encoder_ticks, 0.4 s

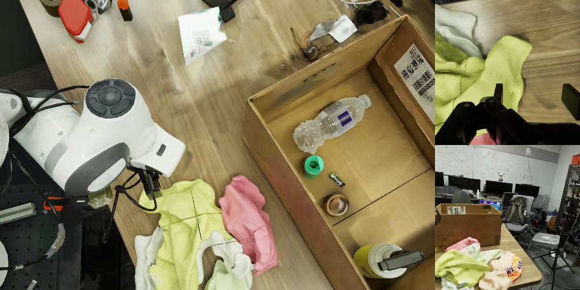R joints 48 8 -19 -153 -16 158 27, 359 189 123, 4 -13 -99, -30 95 -13, 66. Camera 494 0 1089, 0 25 -97, 100 -1 0
2596,2137,1835,307,1861,3841,2350,66

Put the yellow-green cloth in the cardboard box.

2593,2150,1835,319,1847,3844,2350,66
